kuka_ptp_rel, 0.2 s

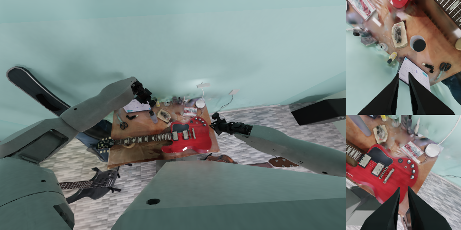R joints -1 -75 48 125 -62 -32 -16, 358 -239 239, 41 32 -85, 61 -80 -1, 18. L joints 45 54 -66 -99 -26 -3 72, 550 228 281, 9 -12 -99, -71 69 -15, 21. Torso joints -223. Base. Head 0 66. Camera 161 64 919, 39 -3 -92, -4 -100 1

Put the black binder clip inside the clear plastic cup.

END
